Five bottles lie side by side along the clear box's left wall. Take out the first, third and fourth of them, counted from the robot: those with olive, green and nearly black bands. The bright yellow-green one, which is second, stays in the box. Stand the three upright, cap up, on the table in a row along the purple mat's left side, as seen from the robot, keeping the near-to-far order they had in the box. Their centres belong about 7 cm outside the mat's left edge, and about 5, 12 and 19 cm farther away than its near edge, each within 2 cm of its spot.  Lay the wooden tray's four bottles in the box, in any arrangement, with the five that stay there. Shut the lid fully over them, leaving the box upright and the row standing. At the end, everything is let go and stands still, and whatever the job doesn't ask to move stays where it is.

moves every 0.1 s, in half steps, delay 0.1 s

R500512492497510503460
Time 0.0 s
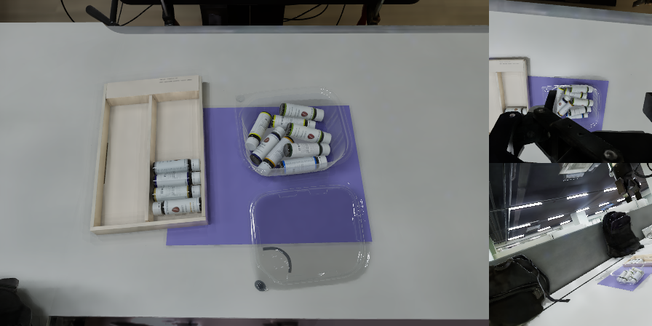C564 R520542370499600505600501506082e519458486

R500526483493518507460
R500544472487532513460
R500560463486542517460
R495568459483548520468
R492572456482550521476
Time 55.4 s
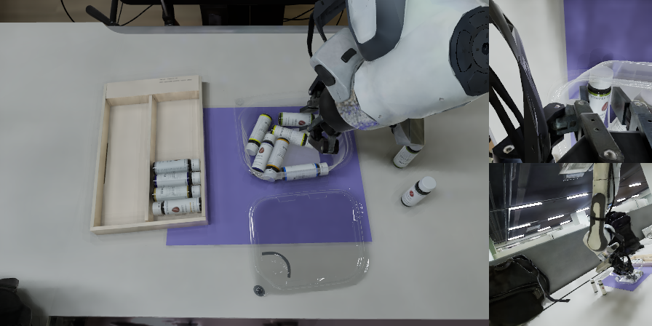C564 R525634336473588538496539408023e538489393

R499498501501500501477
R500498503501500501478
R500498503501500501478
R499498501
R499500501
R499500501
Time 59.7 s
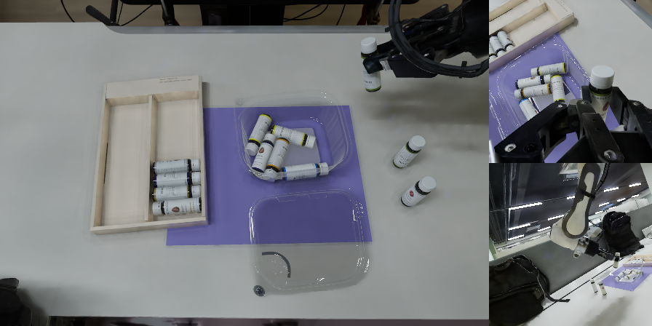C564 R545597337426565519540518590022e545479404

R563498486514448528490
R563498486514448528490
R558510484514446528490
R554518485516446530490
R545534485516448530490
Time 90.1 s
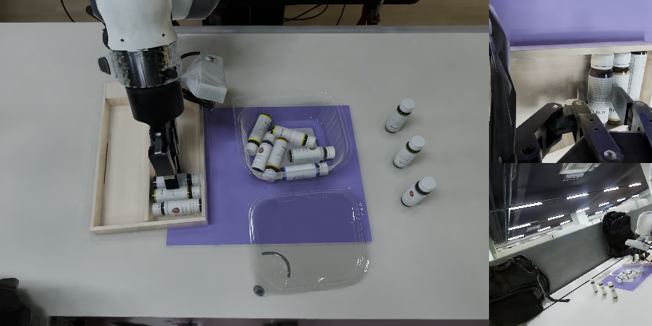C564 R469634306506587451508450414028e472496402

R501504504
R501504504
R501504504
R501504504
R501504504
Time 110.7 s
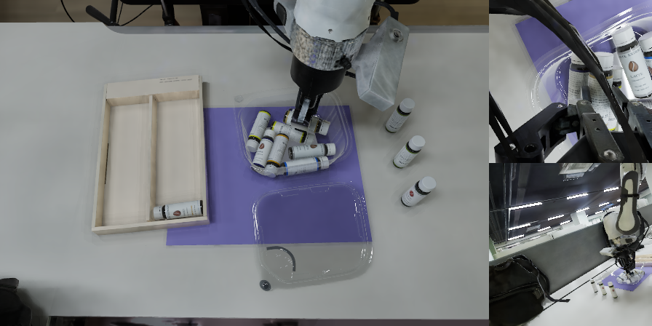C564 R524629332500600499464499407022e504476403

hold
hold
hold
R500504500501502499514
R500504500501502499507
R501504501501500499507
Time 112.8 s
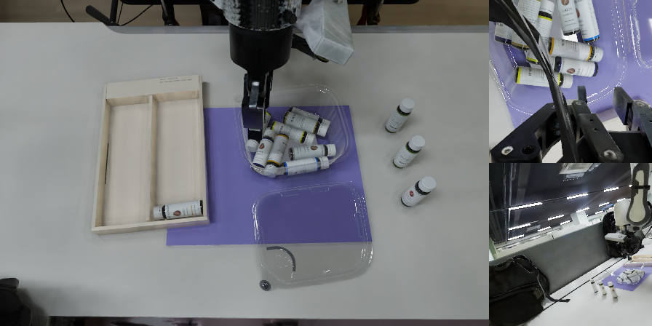C564 R500614318500596471488471405029e497471411

R427510437472466503500
R434508439472470503500
R428516436475472503500
R424522434475472503500
R436524440479476502500
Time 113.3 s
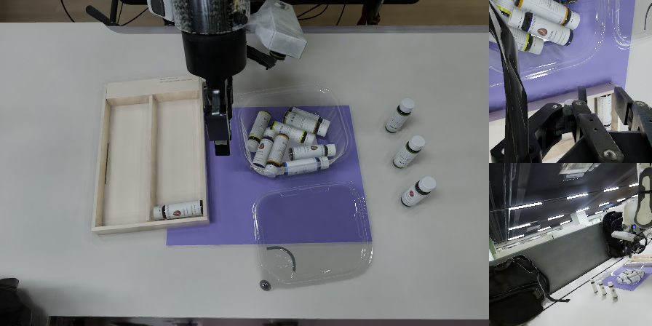C564 R488614310503590457503457410029e488476409

R440534441483482500500
R451538444487486499500
R460538447490488499500
R467534451492488500500
R475526462492490500500
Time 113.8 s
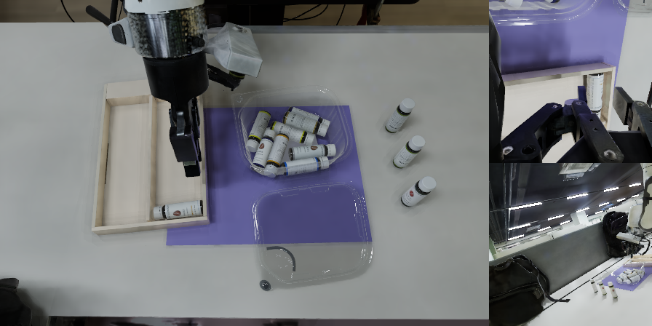C564 R478619304506588453508452413029e479484407

R477524466494492500500
R481520471494494500500
R483518472496494501500
R480518475496494501500
R481518476496494501500
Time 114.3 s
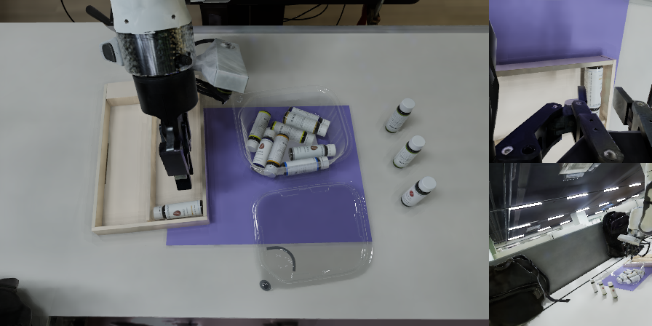C564 R476622301506587451509451413029e475489405

R480520478497494503500
R479520479499494501500
R481516482499494501500
R486514486499494501500
R489512489499494501500
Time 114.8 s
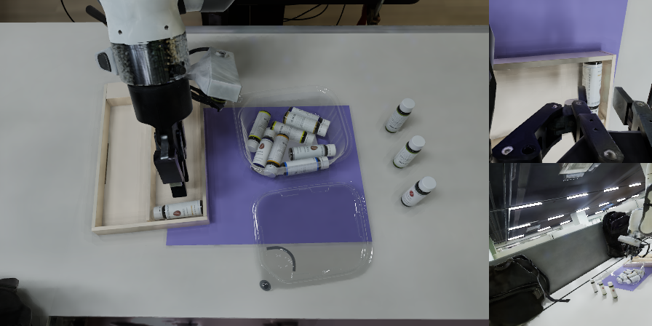C564 R474624299507587451509450414029e473491404

R490510490500494503500
R493506490500494503500
R493506490500494503500
R493506493
R493506496
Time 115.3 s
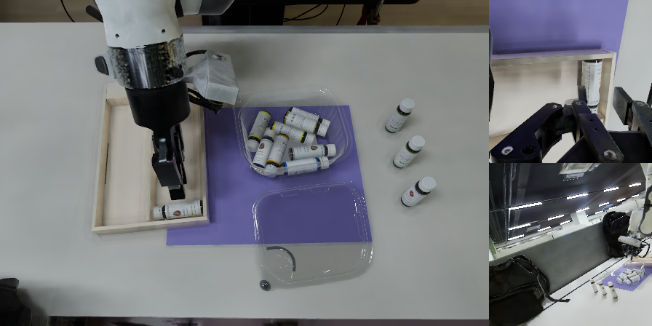C564 R473625298507587451511450414029e472493404

R496506499
hold
hold
hold
hold
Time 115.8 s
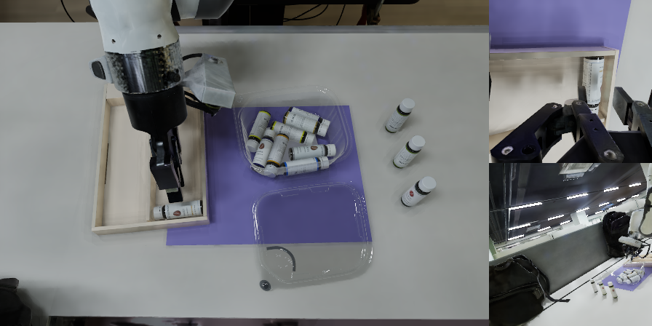C564 R472626298507587451511450414029e471494404

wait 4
R500506497
R500514492
R500524486
R501532482500498500500
R501532482
R500532483
R498530484
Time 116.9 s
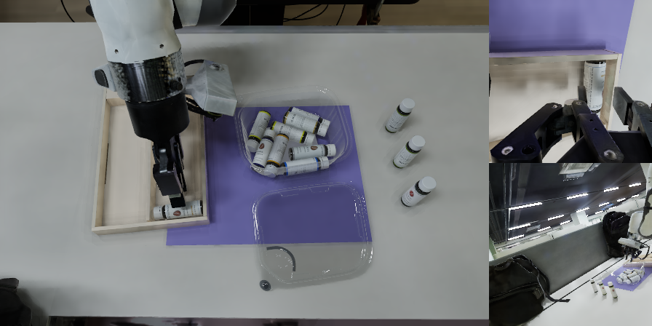C564 R473629296508587451512451414029e470497403

R498522487
R497522489
R497522489
R498518490
R498520490
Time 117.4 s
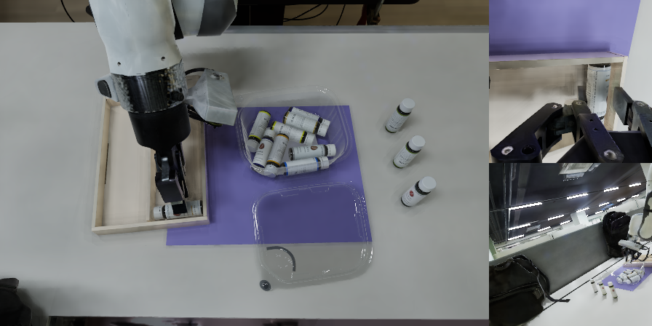C564 R473632295508587452512451414029e470500401

R498520490
R497516492
R498514493
R498510493
R498506493
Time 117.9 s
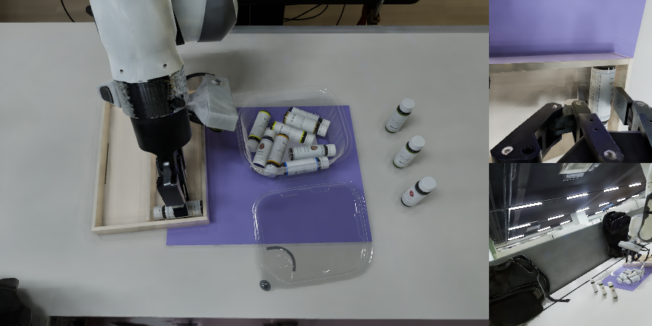C564 R473634295508587452512451414029e470501400

R498506493
R497506494
R500504494
R501504496
R500504497
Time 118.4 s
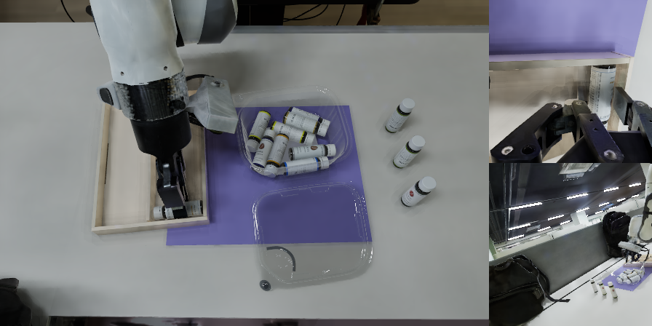C564 R473634294507587452513451414029e471501400

hold
hold
hold
hold
hold
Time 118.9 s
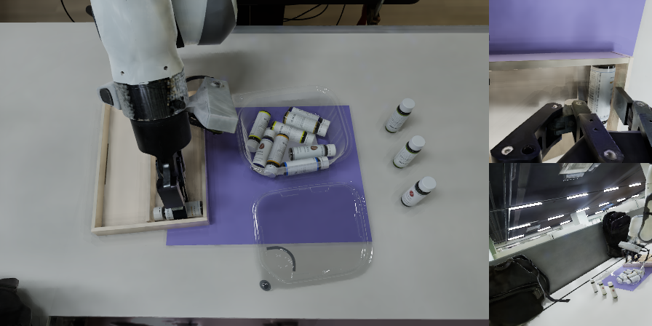C564 R473634294507587451513450414029e471502399

hold
R501504501
R501504501
R501504501500500500471
R501504501500500500471
R501504501500500500475
R501502501501500501478
R503502503501500501479
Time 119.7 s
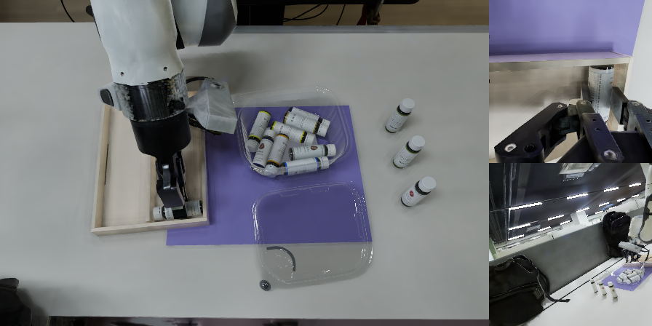C564 R473634293508586450512449415021e471502399

R501502504501500501479
R501502504
R500502506
R502502507
R502502507
R502502507
R502502507
R502502507
R502502507
R502502507
R500492511
R500484517
R500470523
R500458525
R500438534
R498418540
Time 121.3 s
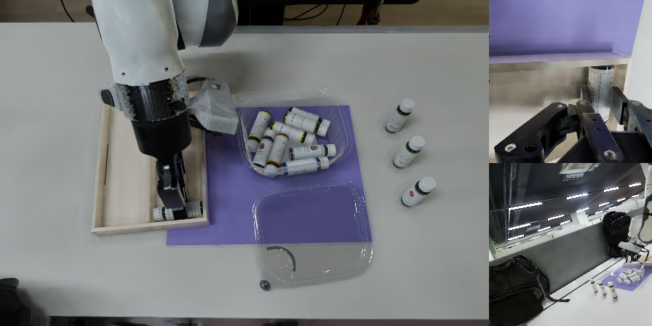C564 R473634294507586450512449415022e471501400

R502404538
R506400537504500501490
R532400542516498504490
R554404547523498505490
R576418560530498507490
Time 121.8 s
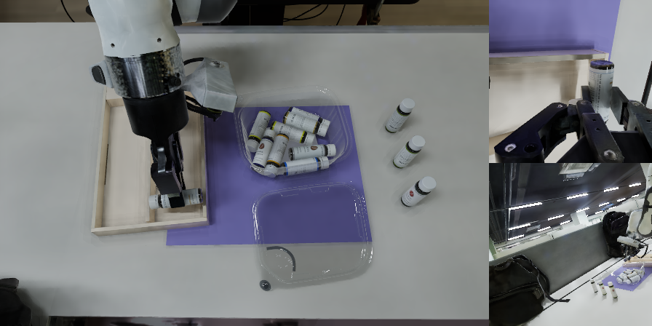C564 R475622295508587452512451414022e472493405

R583434573534500508490
R580448578535500509490
R576460585537500511490
R572466587537502511490
R569470590536502512490e575428526
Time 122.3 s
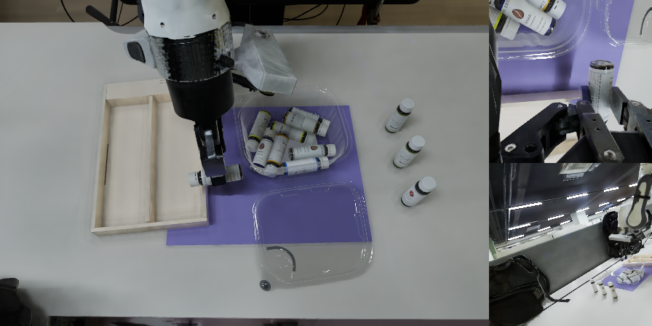C564 R492617303508595470514469406022e479483408

R569472590536502512490e577434525
R569472590536502512490
R566470587534500514490
R560480584531500514490
R555490579530502512490
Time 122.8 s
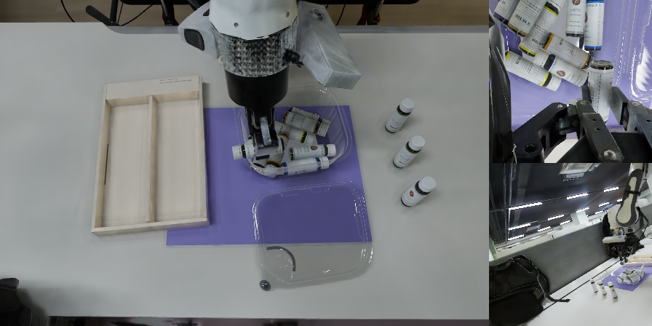C564 R507618315505599490516489402022e488478407

R535492565523502511490
R516504549516502510490
R502514535509502508490
R492514528506502508490
R488520524504502507490
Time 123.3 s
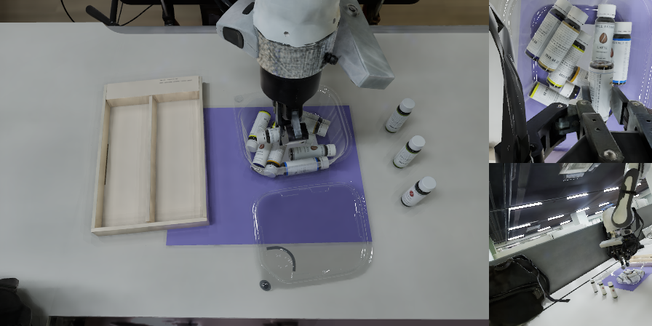C564 R514622321503600499515499401022e492477406

R486518517502500507490
R485516510500500508490
R484512504499500507490
R487504499496500507490
R489502494494500506490
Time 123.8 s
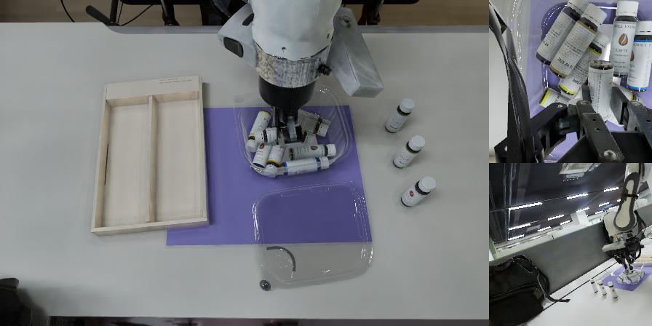C564 R513627325503600502515502401022e491479403

R487502493494500506490
R489504494494500506490
R489502494496498504490
R490500496497498506490
R491500497e506498500
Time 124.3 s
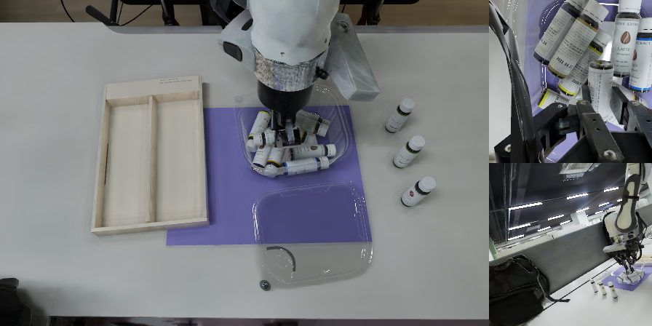C564 R512628324502600501515501401022e492480403

R491500497
R493500499
R493500502
R493498502
R493498502
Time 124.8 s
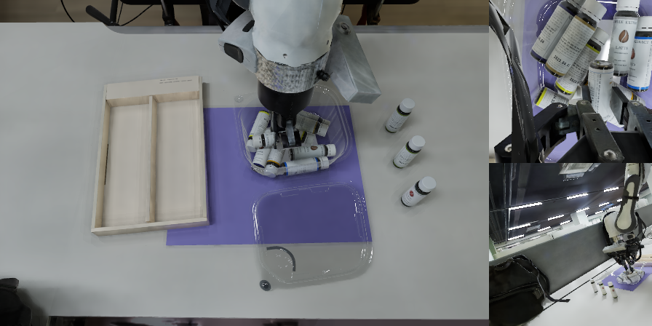C564 R512629323500600501515501401022e492480402

R494498503
R496498504
R497498503
R499498504
R499498504
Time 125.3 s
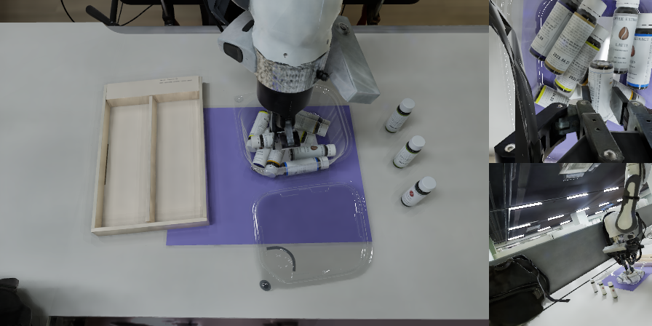C564 R511629323500600500515500401022e492480402

R499498504
R499498504
R499498504
R499498504
R499498504
R499498504500500500514
R499498504500500500507
R500498503500500500507
R501496499
R503472491
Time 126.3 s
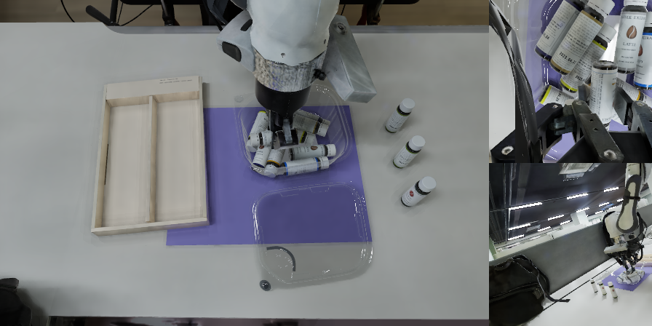C564 R511629325500600501515501401028e492480403

R501452490
R498428482498502493500
R494412477500502486500
R484418465504504473471
R475430454508504463471
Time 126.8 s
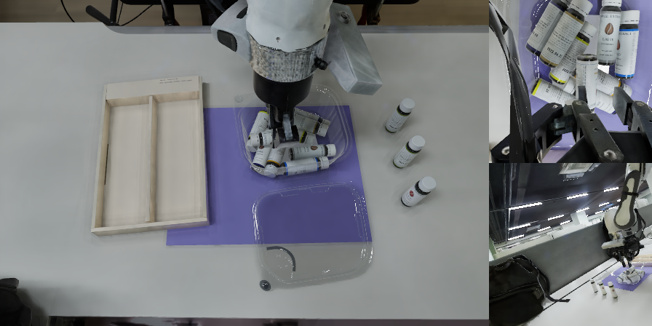C564 R510620320505600498512497401025e489478406

R471458438508504455475
R474480424508504446484
R482500413506504439492
R486510405505504435500e399622463
R489514400505504432500e408636457
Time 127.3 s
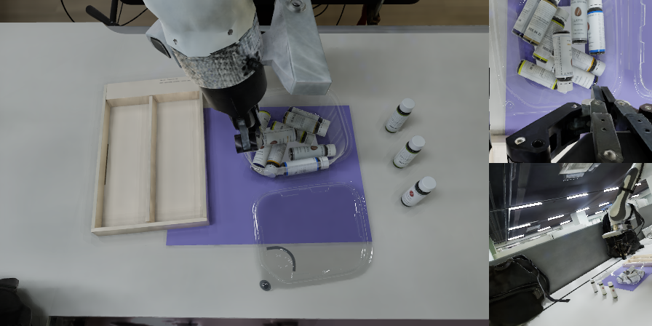C564 R502614311528596500506498400000e477484408

R489510397503506433500
R489506394502506432500
R487502393502506432500
R487508398499506435500
R486514403499506438500
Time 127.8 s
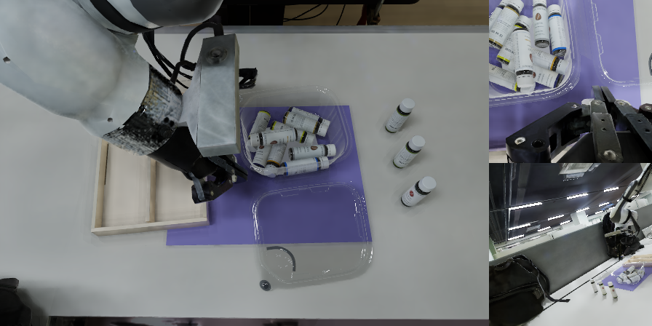C564 R496617298556583501500501400000e466505403

R493536421497504449500
R502550438497502460500
R509548453495500470500
R515540464495498476500
R515528473496498482500
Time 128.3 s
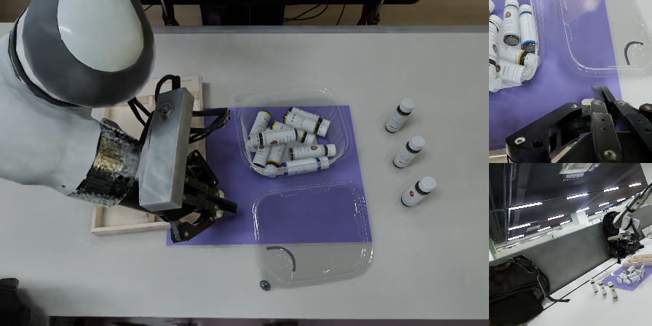C564 R494627290570571499496502400000e463524398

R512520479496498484500
R511514483496496487500
R510510487497496489500
R510510490497496489500
R508510491497496492500
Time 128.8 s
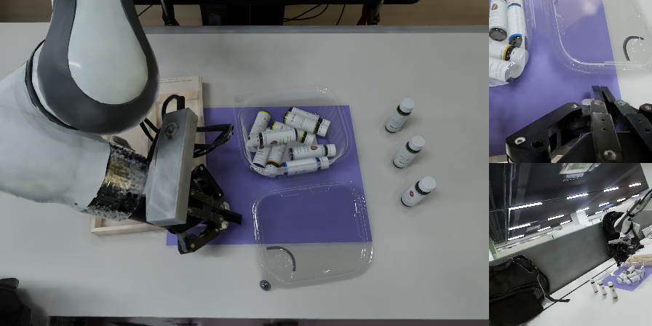C564 R496632288572570498496501400000e465530396

R508512494497496492500
R507512493497496492500
R504508493497496492500
R503504491497496492500
R503500491496496493500
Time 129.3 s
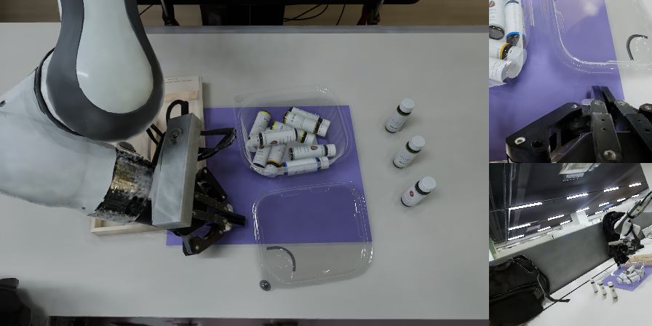C564 R497634288572569498496502400000e465532395

R501498493496496493500
R501498493496496493500
R501498493498498493500
R501496493498498493500
R500496494
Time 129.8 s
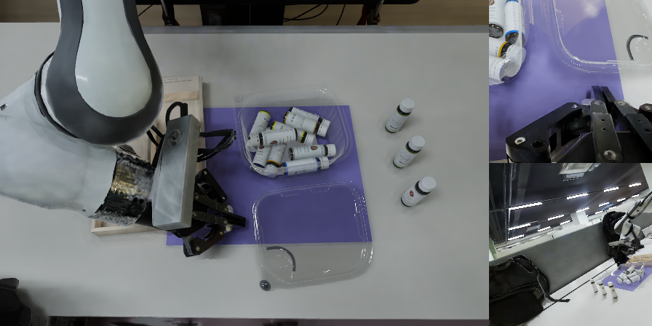C564 R497634288573568499497501400000e466533395

R500498494
hold
hold
hold
hold
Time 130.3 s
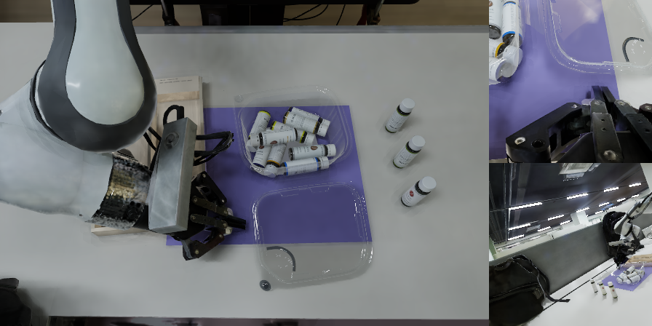C564 R497634287574567498498500400000e467535394

hold
R510498504
R523498505
R533490504
R540482502
R537462497
R531444491
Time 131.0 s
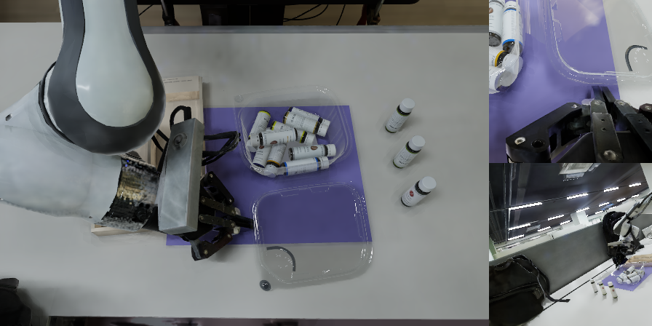C564 R501633287576565500499500400000e467533394

R523426491
R517416494501506504500
R509414511503506506500
R503414531504506504500
R496420552504502504500
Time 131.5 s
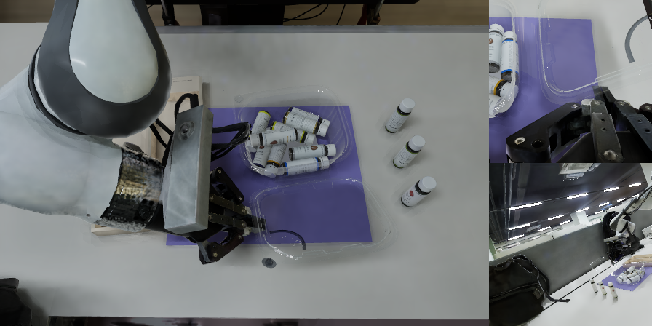C564 R504621284575566499500498400000e467526395

R494428569504500504500e468396553
R491440584504496504500e471400556
R494450595504490504500
R494468603502484507500
R496478610502480510500
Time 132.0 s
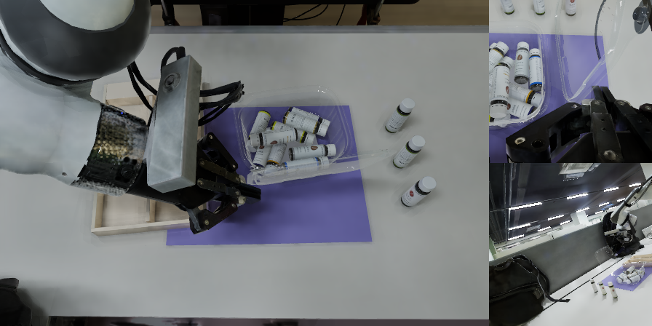C564 R502611294575566502503499400000e463514401

R501486613499480521500
R504490616499480533500
R510494616496484547500
R514496614494488558500
R518504619492492562500e576332563
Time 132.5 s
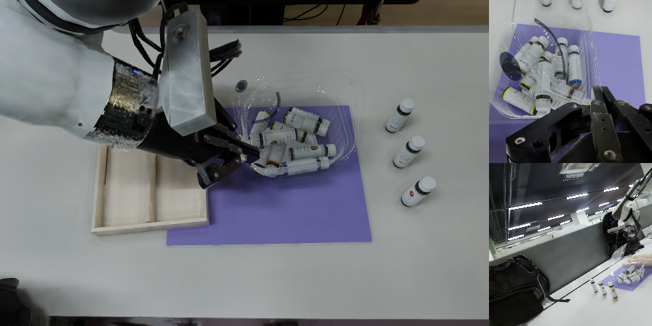C564 R503610308566574508513499401000e464500407

R520510626492496565500e591334561
R514522631494500564500
R507530627495502559500
R500526606498502548500
R498524591496502541500
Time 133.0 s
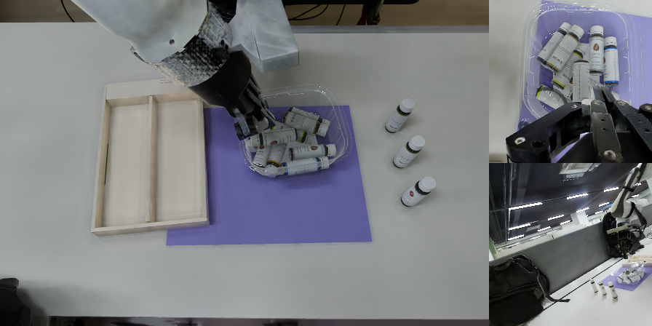C564 R508613324543590506515499401000e474482413

R497522575496502535500
R498522565495500531500
R501518554496500527500
R501518542496500521500
R500518531496500516500
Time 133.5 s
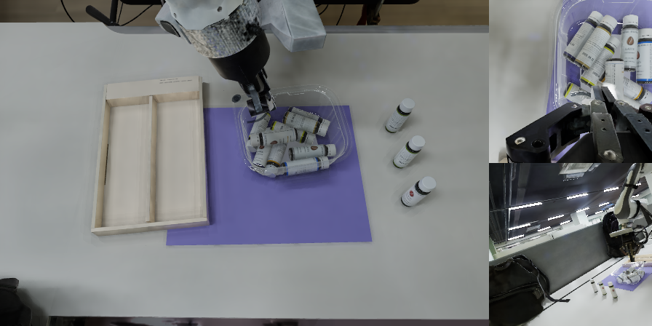C564 R508617332531595506515501401000e481475415

R499520527496500513500
R500518523497502511500
R502518521496502510500
R506520520497500509500
R507522518496500507500
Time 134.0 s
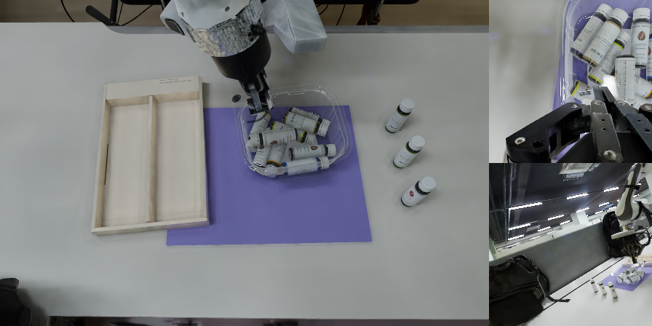C564 R507619333529596505515501401000e482475414

R509518517496500507500
R510516513496500507500
R510512513497500506500
R511510511497500506500
R511510511497500506500
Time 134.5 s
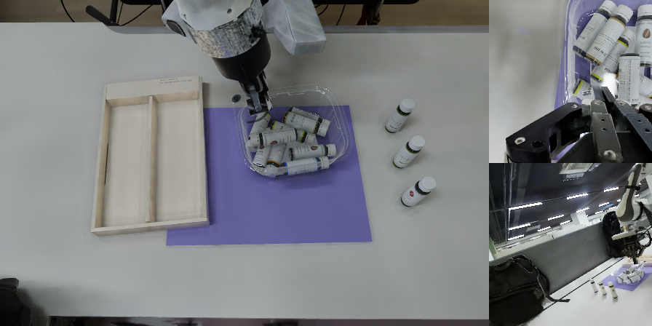C564 R507620334528596505515501401000e483475414

R511510511497500506500
R511510511
R511508511
R511508511
R511508511
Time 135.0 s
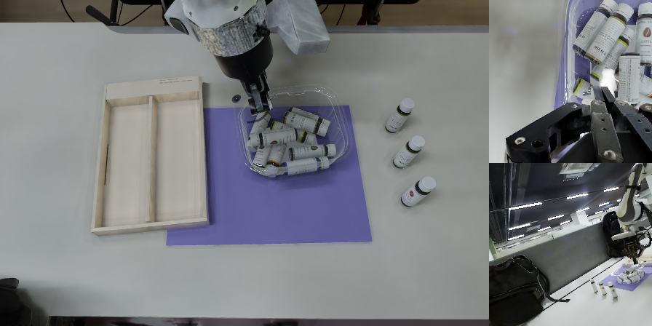C564 R507620334526597505515501401000e483474415

R511508511
R511508511
R511508511
R510494513
R510480513
R506452517
R502428521
R488398533500502500540
R474380547501500501540
R468380553503496503540
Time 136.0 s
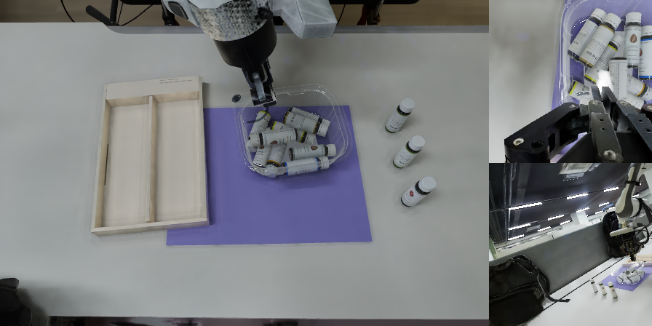C564 R507610333527596502513498401011e486470420

R468390558504494504540
R478426551504494504540
R489456543504494504540
R499480535504494501540e546478522
R505492530503494500537
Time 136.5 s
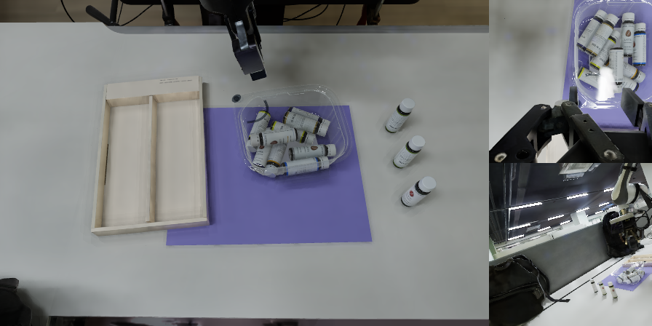C564 R503597337525597502513499401053e495461430

R505494524503496497529
R502494521503496500521
R500494517503496500513
R497494511
R497496506
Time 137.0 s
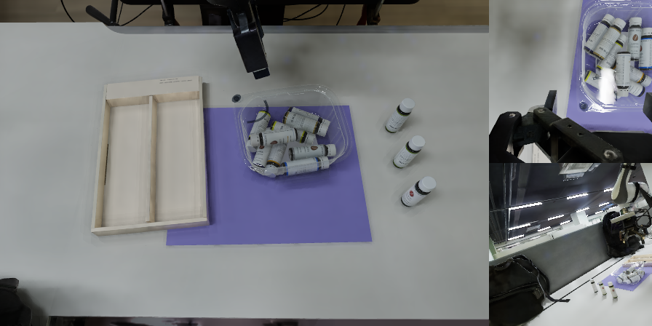C564 R504597340526597504515500401082e497460431

hold
hold
hold
hold
hold
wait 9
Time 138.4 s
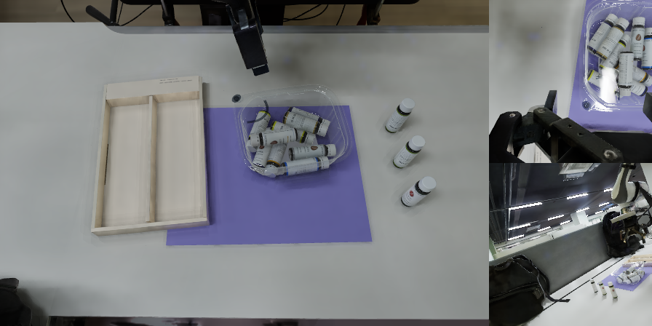C564 R504596341525597504515500401082e498460431

hold
